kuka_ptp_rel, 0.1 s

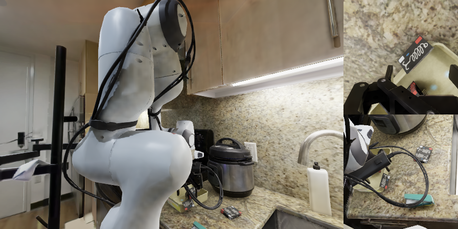R joints 32 -2 0 -158 1 157 -6, 337 209 66, 1 1 -100, -61 79 0, 78. Camera -100 -287 404, 59 80 6, 81 -59 -4

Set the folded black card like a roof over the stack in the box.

PTP_REL {A1 0.29, A2 -0.01, A3 -0.30, A4 -0.07, A5 0.14, A6 0.14, A7 -11.13}
GRIP(78.6)
